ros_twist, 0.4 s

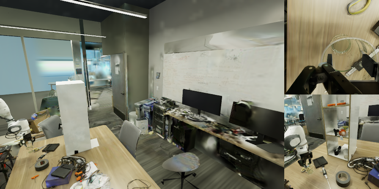R 402 127 164, 2 0 -100, 98 19 2, 52. Camera 850 -1805 1152, 50 83 -24, 86 -51 0

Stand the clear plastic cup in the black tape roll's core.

twist: {linear: {x: 0.001, y: 0.001, z: 0.001}, angular: {x: 0.00, y: 0.00, z: 0.00}}
gripper: {position: 0.052}
